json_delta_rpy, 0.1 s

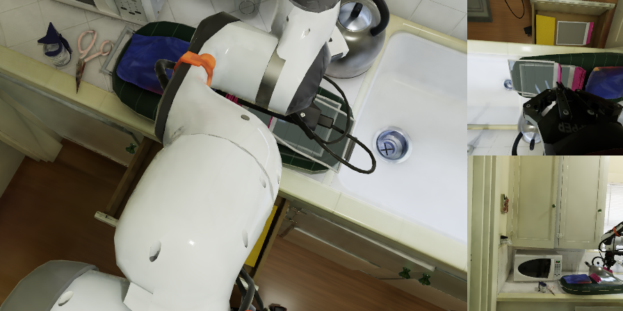R 525 -128 196, -1 3 -100, 25 97 2, 3. Camera 171 -82 997, 28 3 -96, 12 -99 0

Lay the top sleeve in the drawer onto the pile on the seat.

{"arm": {"position": {"x": 3.8, "y": 10.1, "z": -9.1}, "rotation": {"roll": 0.0, "pitch": -0.3, "yaw": 0.0}, "grip": 0.00}}
